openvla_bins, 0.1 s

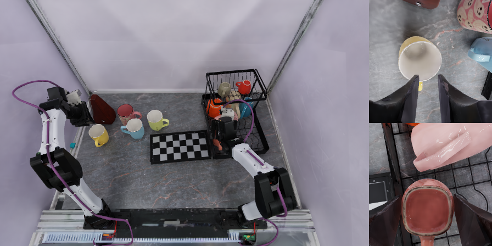R 188 44 1004, 5 -34 94, 100 4 -4, 70. L -460 -4 950, 11 5 99, 95 -31 -9, 26. Camera 981, 0 -53 -85

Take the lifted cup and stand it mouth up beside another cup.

131 129 119 127 123 131 138 137 127 124 130 137 123 140
